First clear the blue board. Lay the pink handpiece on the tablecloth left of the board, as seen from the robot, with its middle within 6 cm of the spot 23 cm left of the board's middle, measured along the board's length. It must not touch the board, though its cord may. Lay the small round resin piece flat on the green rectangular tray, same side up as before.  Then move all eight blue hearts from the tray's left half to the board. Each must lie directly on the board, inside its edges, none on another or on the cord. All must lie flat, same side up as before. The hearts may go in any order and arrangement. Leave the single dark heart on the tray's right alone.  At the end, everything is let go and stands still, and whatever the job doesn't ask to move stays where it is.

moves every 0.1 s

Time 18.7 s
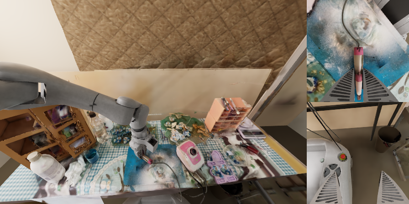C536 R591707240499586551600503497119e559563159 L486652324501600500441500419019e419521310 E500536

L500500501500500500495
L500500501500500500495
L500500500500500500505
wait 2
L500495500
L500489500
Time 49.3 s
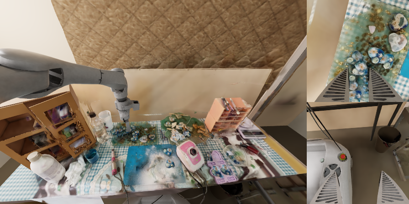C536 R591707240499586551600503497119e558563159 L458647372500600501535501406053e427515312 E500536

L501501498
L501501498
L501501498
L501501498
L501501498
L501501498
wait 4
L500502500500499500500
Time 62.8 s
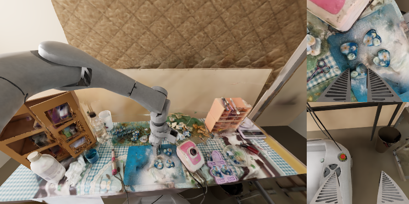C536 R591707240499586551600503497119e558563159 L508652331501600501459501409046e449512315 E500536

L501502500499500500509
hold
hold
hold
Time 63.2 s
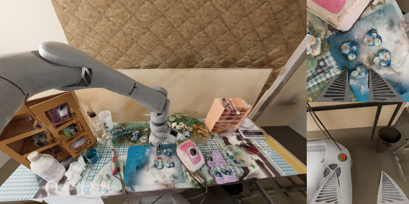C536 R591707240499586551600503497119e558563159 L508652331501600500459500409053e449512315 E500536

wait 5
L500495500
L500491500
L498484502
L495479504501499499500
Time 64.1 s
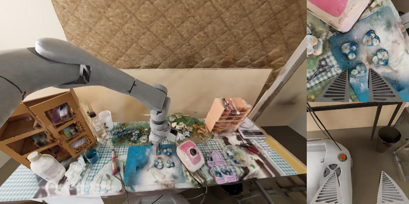C536 R591707240499586551600503497119e558563159 L508649331501600500458500409053e447510315 E500536

L484485512501496499505
L472492519500494500505
L458497527499492500500
L451497537501490500500
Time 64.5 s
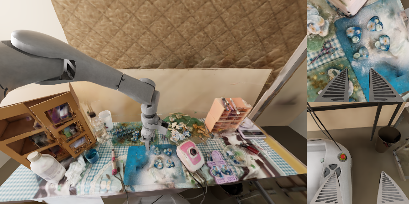C536 R591707240499586551600503497119e558563159 L495647339501600499466500406057e439507313 E500536

L446496541501488500500
L444496542501488499500
L443497543501488499500
L443497542500488499500
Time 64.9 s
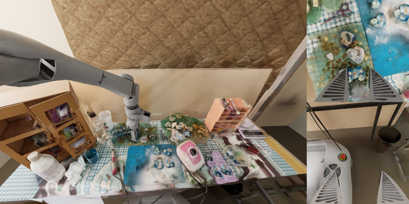C536 R591707240499586551600503497119e558563159 L475646353501600500480500402057e428506311 E500536

L443497541500489500500
L443498541501489500500
L451501535501490500500
L458505528500491500500
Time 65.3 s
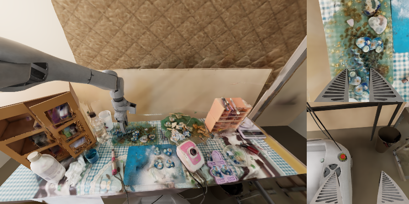C536 R591707240499586551600503497119e558563159 L452646371500600500496500400057e423509310 E500536

L473506518500494499500
L483506511500496500500
L492503504
L498501502
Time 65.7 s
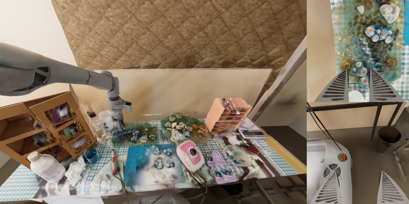C536 R591707240499586551600503497119e558563159 L445648375500600500501500400057e423512310 E500536

hold
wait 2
L500502500
L500504500500498499500
L500506501
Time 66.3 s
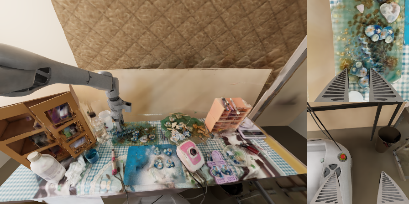C536 R591707240499586551600503497119e558563159 L445649375500600500501500400057e423513310 E500536

L501507501501498500500
L502507500
L502507500
L502506500
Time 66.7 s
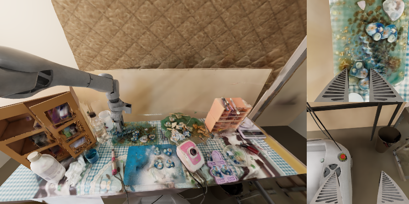C536 R591707240499586551600503497119e558563159 L445652375500600501502501400057e424514311 E500536

L502505501
L503502501
L503501501
L503500501500499499495
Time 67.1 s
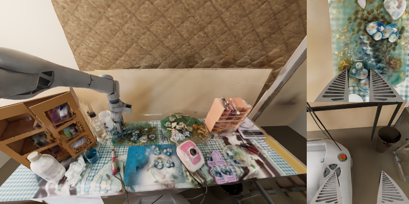C536 R591707240499586551600503497119e558563159 L445653375500600501502501400056e424515311 E500536

L503500501500499499495
L503500501500499499494
L503500500500499499494
L501500501500500499494
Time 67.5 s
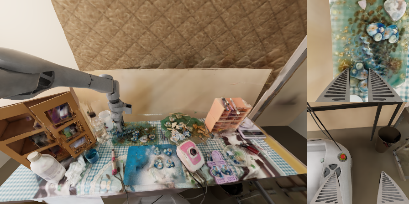C536 R591707240499586551600503497119e558563159 L445653375501600500503500400049e424515311 E500536

L501500501500500500494
L500500500500500500495
L500500500500500500495
L499500500500500500507
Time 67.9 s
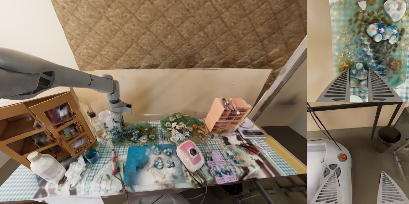C536 R591707240499586551600503497119e558563159 L446653375501600501503500400049e424515311 E500536

hold
hold
hold
L500495500
L500490500
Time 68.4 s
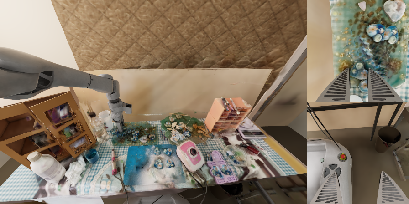C536 R591707240499586551600503497119e558563159 L446652375501600501503501400049e423514311 E500536

L501484497
L502480494500501500500
L511486483500505500500
L519493474500508500500
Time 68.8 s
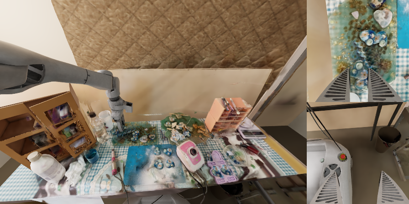C536 R591707240499586551600503497119e558563159 L449646370502600500498500400049e421509309 E500536

L529497462500513501500
L535498455500516501500
L539498450501518500500
L539498448501518500500
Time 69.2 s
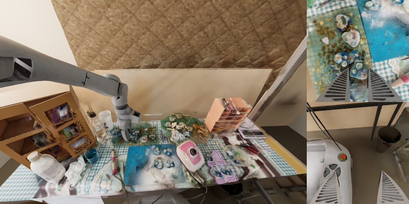C536 R591707240499586551600503497119e558563159 L464646350502600500476500403049e419504306 E500536

L540498446500518501500
L541499447501518501500
L542499447501518500500
L541499445500518500500
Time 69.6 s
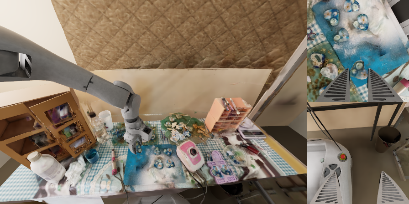C536 R591707240499586551600503497119e558563159 L479646331502600500455501411049e423502307 E500536

L535502453500516501500
L528505459499513501500
L518511473499508501500
L510516483500505500500
